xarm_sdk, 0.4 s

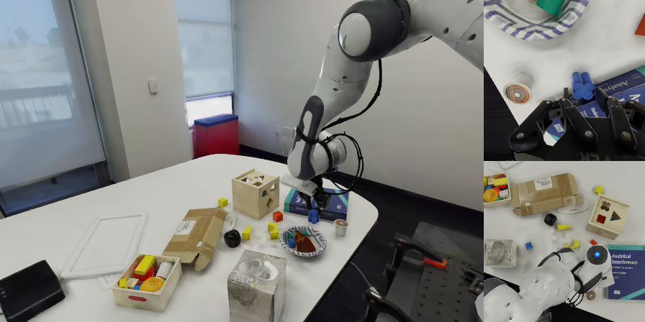R 513 -318 57, -6 -17 -98, 98 -19 -3, 48. Camera 153 509 597, 61 -71 -36, -76 -64 -3
arm.set_servo_cartesian([512.6, -317.6, 57.0, -178.4, 10.6, 79.1])
arm.set_gripper_position(462)

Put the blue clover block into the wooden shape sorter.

arm.set_servo_cartesian([516.2, -316.1, 41.8, -179.8, 10.2, 78.4])
arm.set_gripper_position(456)
